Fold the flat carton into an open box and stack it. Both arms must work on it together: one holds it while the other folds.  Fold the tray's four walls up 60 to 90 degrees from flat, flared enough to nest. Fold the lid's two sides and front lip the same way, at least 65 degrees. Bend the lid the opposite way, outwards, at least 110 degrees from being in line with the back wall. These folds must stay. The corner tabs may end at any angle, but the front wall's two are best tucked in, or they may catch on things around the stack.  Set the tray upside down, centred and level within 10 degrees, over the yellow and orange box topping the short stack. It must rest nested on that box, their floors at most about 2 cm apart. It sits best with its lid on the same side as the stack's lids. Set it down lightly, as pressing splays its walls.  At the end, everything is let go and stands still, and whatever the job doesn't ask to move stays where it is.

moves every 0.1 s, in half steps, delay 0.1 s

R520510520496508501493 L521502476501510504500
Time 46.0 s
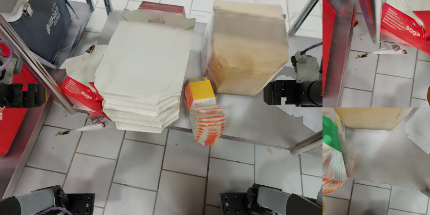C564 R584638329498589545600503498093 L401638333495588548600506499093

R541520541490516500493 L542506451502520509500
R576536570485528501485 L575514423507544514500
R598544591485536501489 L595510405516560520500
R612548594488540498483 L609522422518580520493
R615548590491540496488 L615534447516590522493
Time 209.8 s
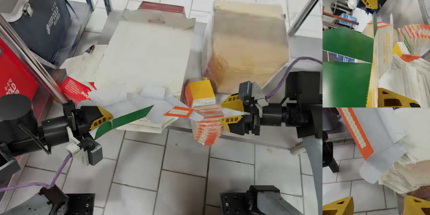C564 R537631311410536523523497597044 L470616299587528542498586448002

R495480497556488493512 L507496514462486464499
R495480495549492491508 L507496516464486464499
R497478493545494491512 L505496517466486465499
R499478494543496488509 L502496519468484465499
R501484496533498490505 L503496515477488473499
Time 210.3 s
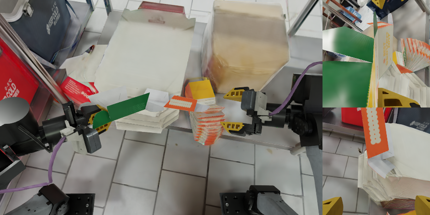C564 R537628311410534528518471594064 L471615300587521544518570431002

R498486498524498495500 L504494511487492483499
R498488500517498497500 L504492511496496489499
R498488500517498497500 L502496511499496494499
R498490500515498499500 L502498511501496494499
R498488498515498499500 L502500511
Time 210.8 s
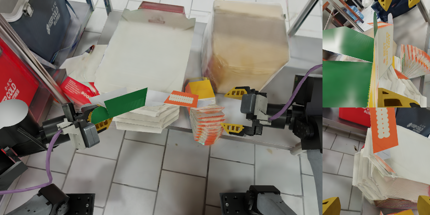C564 R537627311411534529517465592064 L471614301587518545524564427002

R498490498513498498500 L502500509
R498494498508498500500 L501500506
L499498506
L499502504
hold
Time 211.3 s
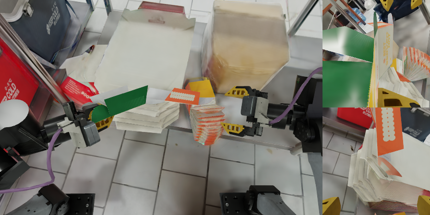C564 R537626311411533531516460590064 L472614301588516545526564428002

hold
hold
hold
hold
hold
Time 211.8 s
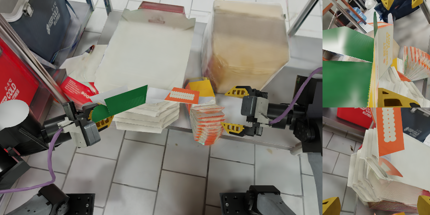C564 R537626311411533531516460590064 L471614302587516546526564428002

hold
R497504493513492495500 L501504496505504505499
R494508489529484489500 L501506494511508506499
R491510484540478484500 L500506492516512509499
R490510480547474481500 L500508490520514510499
R490512478547474479495 L503506486522518511499
R493514476548476475495 L506508481524522511499
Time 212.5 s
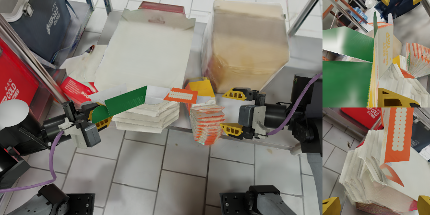C564 R535626310410533528501438578063 L471616302587516546522571433002

R495512476548478473495 L506506479524524511499
R495510476549478471500 L506504479525524509499
R496506477549480467500 L505502476525524509499
R496504477550482465500 L505504476525524509499
R502504482534490474500 L506502479519520506499
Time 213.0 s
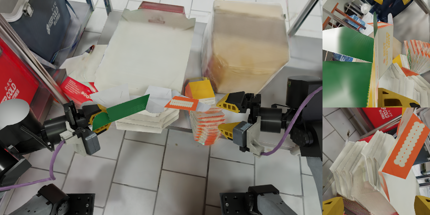C564 R533627306412540526478418553058 L470617300590516540512580441002

R506506489518496483500 L505502483513516505499
R509506498506502491500 L505500485508512502499
R507506497499502494500 L505498487506510501499
R505504497 L504498489504510501499
R505502497 L504498489504510501499
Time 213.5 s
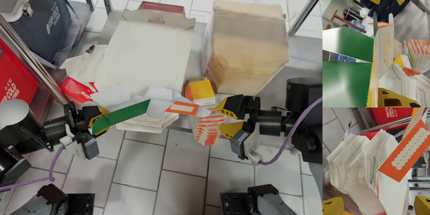C564 R533628305414543527472415544058 L470618299591516538509583445002

R503502496 L504500491502508500499
L503500495
hold
hold
hold
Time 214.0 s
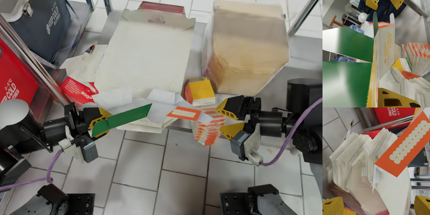C564 R534628305415544528471416545058 L471618298593515534506584446002

hold
hold
R492508498498500502480
R485518495497498504480
R476522499497498504482
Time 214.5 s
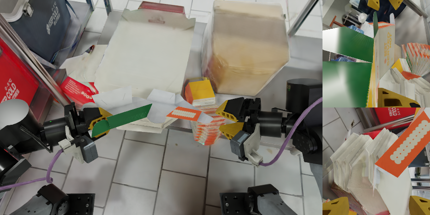C564 R533629304414544526471416546039 L471618298593515534506584446002

R472522509499502504491
R474514517503504505495
R484506519505506503500
R488504520505506503500
R486504518505504503500
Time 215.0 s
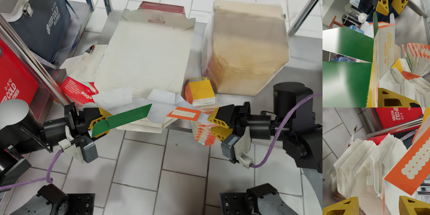C564 R529632304414544525471417547031 L471618298593515534506584446002

R483508515
R483508515
R485506515504504503500
R487506516504504503500
R491506515504504503500
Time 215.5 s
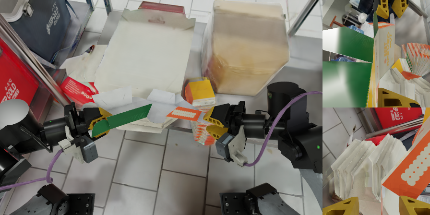C564 R526633305414544524471417547031 L471618298593515534506584446002

R493504513
R496504511504502503469
R496502509504502503469
R496504509504502503489
R496504507
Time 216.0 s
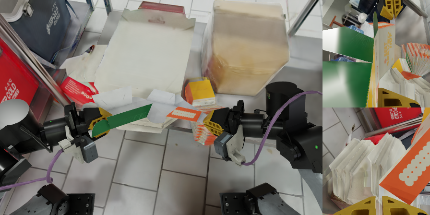C564 R526633305414544525471417547001 L471618298593515535507584446002

R496504507
R499500506
R501498506
R501498506
R501498504
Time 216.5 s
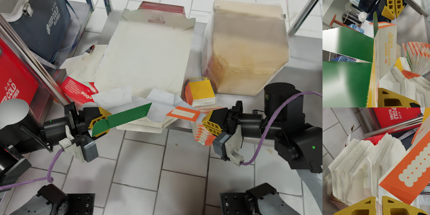C564 R525634306413543525472416547001 L471618298592516535507584446002

R501498504
R501498504
R501498504
hold
hold
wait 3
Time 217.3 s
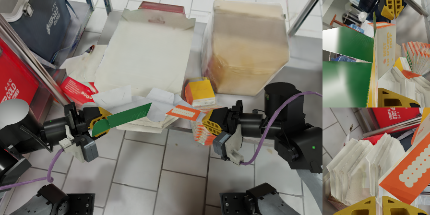C564 R525633306413542526473416546001 L471618298592516535507584446002

hold
R503492496481504502499 L505496505490496490499
R505482495462510507499 L510492510481490482499
R508468489447518508499 L513488517473486472499
R513462486436524506499 L516492520468484467499
R509474484440524504499 L515502515471486472499
R508488481444524503499 L514504513476488477499
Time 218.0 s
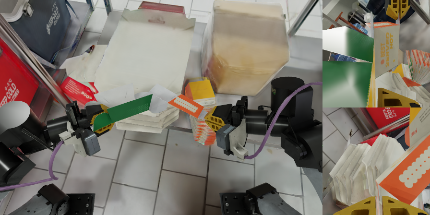C564 R526625305413543526482425564001 L474616300592509538520573435002

R505500476450522504499 L510502510484488480499
R504500480453524503499 L508500510489488482499
R502496482457522502499 L513500509491490484499
R501490484461524502499 L515500507491490484499
R499492484461524500499 L519502508491490484499
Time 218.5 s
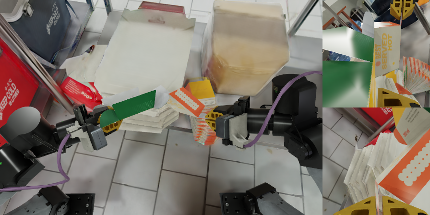C564 R525624304415545527494441581001 L477617301591506541528564428002

R499494484461524500499 L520506510491490484499
R499494485461524500499 L524506513491490484499
R498494489461524500499 L527504516491490484499
R495496487461524500499 L529506518491488486499
R493496486463524501499 L529508516491488486499
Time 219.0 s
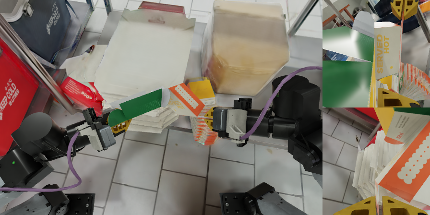C564 R524620302418547531508455589001 L482619301590504543534555424002

R493492484459526502499 L531508518489486485499
R493488484457530502499 L533506521485484485499
R493484484455532501499 L537504520483484484499
R495484483455534501499 L537504518483484484499
R500490488465526501499 L524502515488486487499
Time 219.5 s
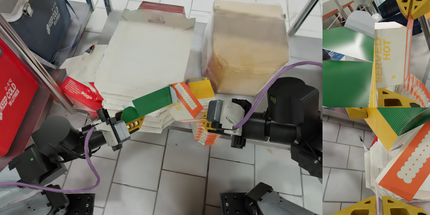C564 R521617299422553533523475594001 L489620303588502548542544421002

R504496493478516500499 L510500510493490493499
R505498497488508500499 L503500507499494496499
R503496495492504500499 L501498506501494496499
R502498492494500499499 L501498504
R502498492 L501498504
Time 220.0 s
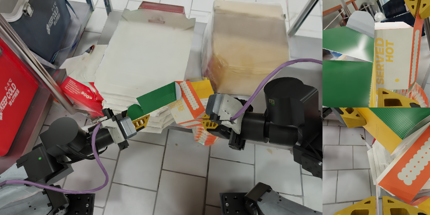C564 R521617299424555534530484594001 L491620304587502550545541420002

R499498494 L499498504
R499500494 L499498504
R499502494 L499500504
R499504494
R501504496
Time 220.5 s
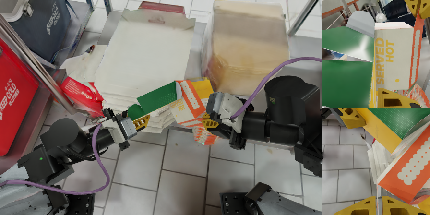C564 R521616299424555534530484594001 L491620304586501551546541421002

R501504496
R500504498
R500504498
R500504498
R500504498
R500504498
R501502496485502503499 L498498500498500500499
R502500492472504507499 L498498500496502499499
R500498488461506513499 L500498498495502497499
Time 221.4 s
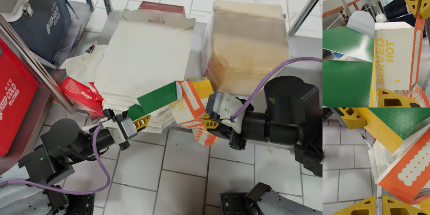C564 R521616299424556532531488594001 L491620304586501551546540421002

R501496486456508516499 L501498494493504496499
R499498484452508515499 L502498492493504496499
R499498484450508516499 L502498490491506496499
R500498482450508516499 L502498490491506494499
R500498480450508516499 L502498488491506494499
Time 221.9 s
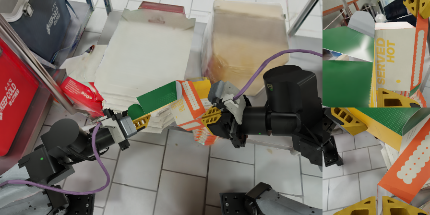C564 R521615299421557523537514592001 L491620304586501551547537420002

R498496477450508516499 L503496486491508494499
R498494477447508518499 L503496486491508494499
R498496481460504515499 L503496486495508497499
R499496485474502509499 L503496486496508497499
R498496487485500505499 L503496486500508500499
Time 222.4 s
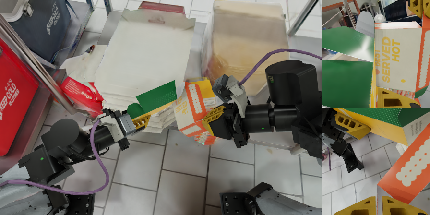C564 R521615297418555514540538584001 L491620304586501551548531418002

R500498492489500504499 L503496486500508500499
R499498494491500504499 L503496486502508500499
R499498494493500503499 L502496488502508500499
R499498496 L500496490502506500499
L500496492
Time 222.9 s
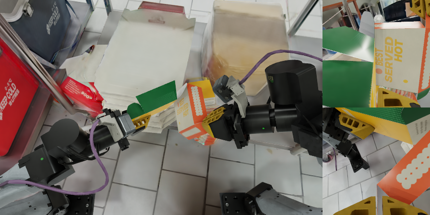C564 R521614296417554512539542582001 L491620304587501550547530417002

L500498492
L499498494
R501502504 L499498496
R501502504 L501500496
R501502504 L501500496
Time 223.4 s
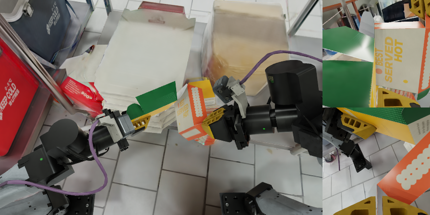C564 R521614295416554511538543582001 L491619303587501549547530417002

R501502504 L501500496
R501502504
R501502504
R501502504
R501502504
R501502504
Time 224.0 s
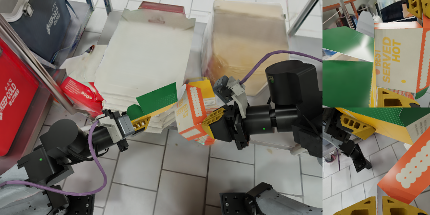C564 R521614295416554511538543582001 L491619303588501548546530416001

R501502504
R502502509
R505502513
R507500516
R507498514
R505498507
R501500504
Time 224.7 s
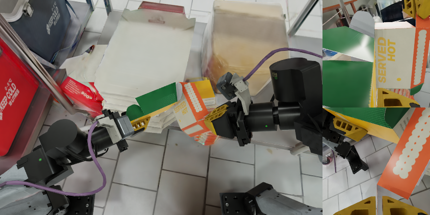C564 R523613298417554515542541581001 L491619302588500548546531416001

R500500500500494502499
R499500496497492504499
R497500495497492504499
R495498493497492504499
R495498493497494504499
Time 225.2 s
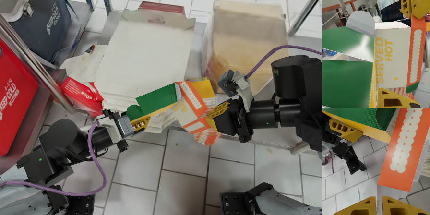C564 R523614299417554515541541581001 L491619302588500548546531417001

R495498493497494504499
R495498493498494502499
R497500495
R499500496
hold
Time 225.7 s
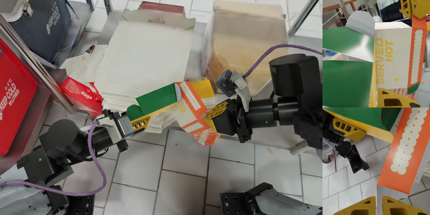C564 R522614299416554512538542582001 L491619303588501548546531417001

hold
hold
R500502500
R500504498
R501502496
R503502496
R502502498
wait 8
R502502498
R503502496
R503502496
R503502496
R503502496
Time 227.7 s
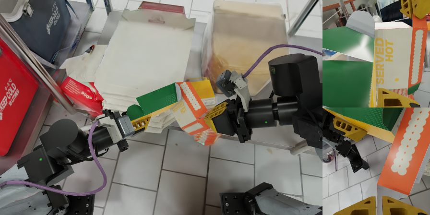C564 R523614299417554512539542582001 L491620303588501548546530416001

R501502496
R501502496
hold
hold
L498498502
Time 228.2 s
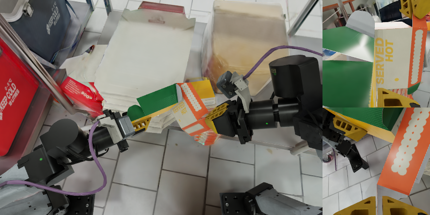C564 R523614298417554512539542582001 L492620302588501547545530416001

L498496502
L498498502
hold
R496500499
R495500497
R493500496
R493500496
R494498499
R496500501
hold
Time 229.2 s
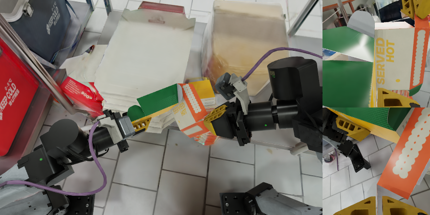C564 R522614297416554511538543582001 L492620302588501547545530416001

hold
hold
hold
hold
hold
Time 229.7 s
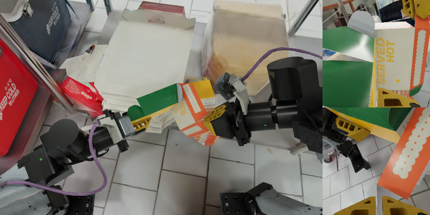C564 R522614297417554512539543582001 L492620302588501547545530416002

L500498500500500500525
L500498500500500500525
L500498500500500500517
R496490499503498505499
R496488499505498505499
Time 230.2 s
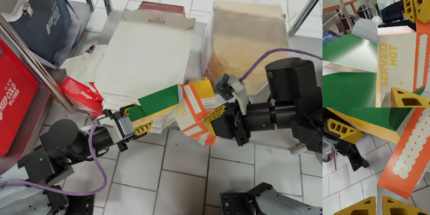C564 R522616298418556512541543580001 L492619303588500548546531417025

R496488499505498505499
R496488499505498505499 L489500492
R498488500505498505499 L478498485
R498488500505498505499 L480500486
R498490500505498505499 L480512488495502505500
R498490500 L485530493492502511500
R498492498 L487536493489502512500
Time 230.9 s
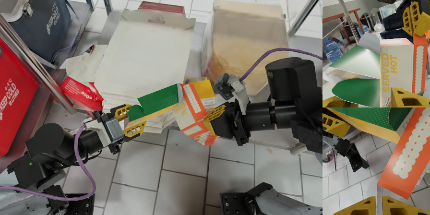C564 R522615298417555513540542581001 L487614300588494548547532418025

R498496498 L485538491489502512500
L491538496489502512500
L493542496489502512500
L492544498489502512500
L491544496489502512500
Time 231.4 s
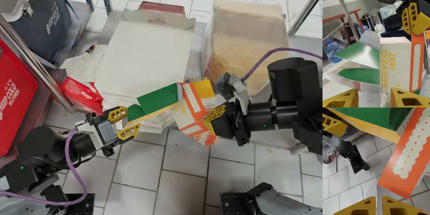C564 R522614298416553512539542582001 L484612298587494548548532418025

L493544496489502512500
L500548498489502514500
L506552501489502516500
L507554504489502516500
L507550504489504514500
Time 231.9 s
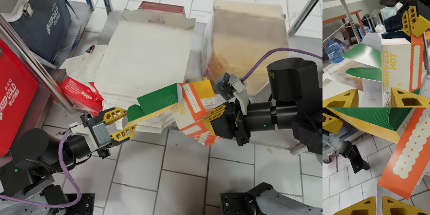C564 R522614298416554512539542582001 L483612297587493549548532418025

L507548504489504512500
L507544504489504512500
L508538500492504511500
L506528499495504507500
L504516499
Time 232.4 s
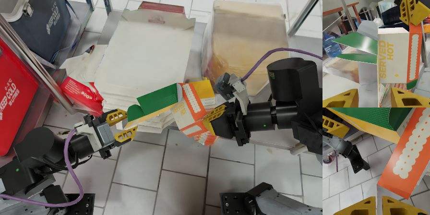C564 R522614298416554512539542582001 L483617298588500548546531417025

L502506500
hold
L500496500
L500496500
L500494500
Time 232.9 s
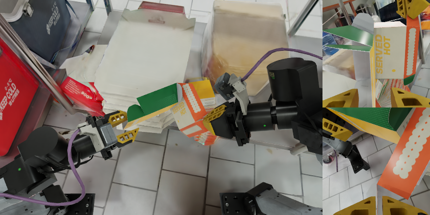C564 R522614298416554512539542582001 L483618298588501547544531416025

L500496500
L500496500
L500496500
L500496500
L500496500
L500496500
L500496500500498498475
L500496500500498498475
L500496502500498498492
L500496502
L500496502
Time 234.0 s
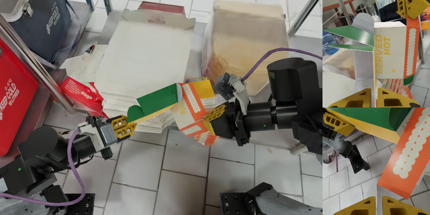C564 R522614298416553512539542582001 L483618298588501547545531416001

L500496502
R499500496500498498499 L499496494500504500500
R500500492500494498499 L497496485498508502500
R498500481502490498499 L493494472495518505500
R497500473502484498499 L492494458493526507500
R495502462504478501499 L489494443490536510500
R495504454504474501499 L487492432487540514500
R496504448506472501499 L489492424485544515500
R496506446505470503499 L490492418482548517500
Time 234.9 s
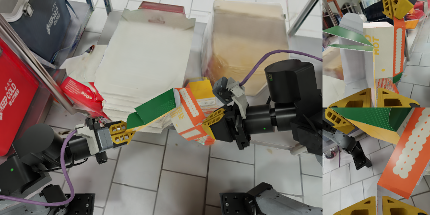C564 R521615294416553506532540586001 L482618291594508533529528408001

R497506444504470503499 L488494418483550515500
R496504446502470500499 L488494418481550515500
R494504446502470500499 L492494417479552512500
R496502446500470500499 L494494415477552512500
R498502449498472500499 L492492419478552508500
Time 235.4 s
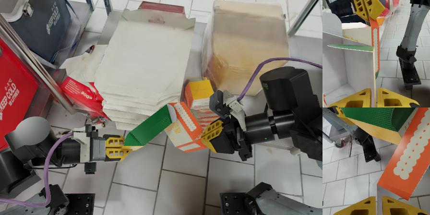C564 R520615286415553495518539590001 L481618280598518506503517402001

R500502451498474500499 L491490425478548506500
R500500457496478499499 L491488435483540505500
R499498463496482499499 L491488443483534503500
R500498467496484499499 L490490449485530503500
R500498469494484499499 L489490453485526501500
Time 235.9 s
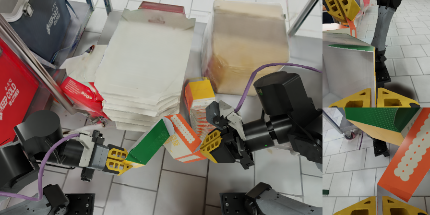C564 R519616281416553486509539592001 L481619272597521485484507402001

R502498472494486499499 L491488455485526503500
R501498476496488499499 L489488461489522502500
R500498478496488499499 L489488461489522502500
R499500475496488499499 L490490459487522502500
R500500478496488499499 L489490461487520502500
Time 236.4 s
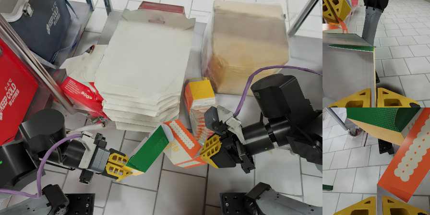C564 R519616278417553482506540591001 L481619269595520477476502403001

R500498480496490499499 L491490465489518502500
R501498484496492499499 L491488474494514501500
R501498486496492499499 L491490476494512501500
R500498488496492499499 L490488478496512501500
R500498488496492499499 L490490478496510501500
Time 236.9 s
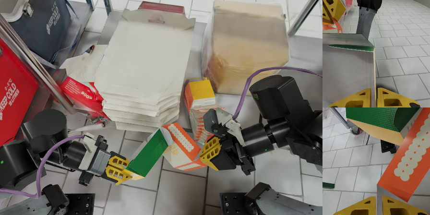C564 R519617277418553480504541591001 L481619267594520473473499404001

R500498490496494499499 L491490482496508501500
R502500492 L493492486498506500500
R503500496 L495494493
R502502498 L496496497
hold
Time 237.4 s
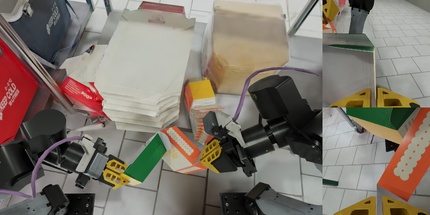C564 R519616276418552476500542591001 L480617265593520468469497405001

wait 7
R501502504
R502504509
R502504509
R502502509
R503500507
R501500504
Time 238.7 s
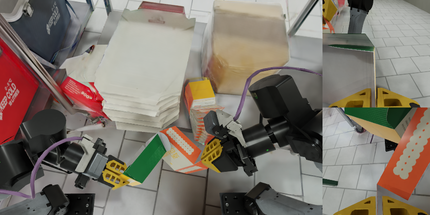C564 R520616276418552477501541591001 L480617265593520468468496405001

R502498502
R502496502
R501498504
R500496502
hold
